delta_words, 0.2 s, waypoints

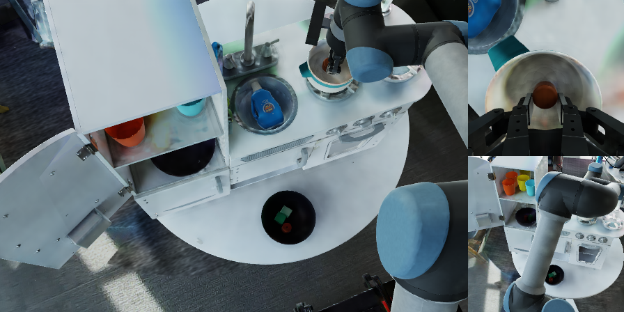R 236 1040 549, 0 100 1, 24 -1 97, 28. Camera 1119, 0 96 29, 100 0 0

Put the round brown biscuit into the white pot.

R left 1 down 9 near 2 tipaway 0 close 18
